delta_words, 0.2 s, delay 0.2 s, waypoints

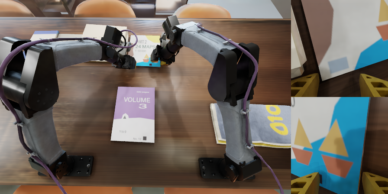R 65 532 449, -39 90 18, 92 40 1, 46. L -89 534 425, 38 85 36, 91 -29 -29, 45. Camera 554, 0 91 41, 100 0 0

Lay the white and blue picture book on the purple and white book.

R left 18 up 26 near 13 tipaway 2 ccw 3 tipleft 3 close 1 L right 24 up 29 near 17 tipaway 1 cw 4 tipright 4 open 1
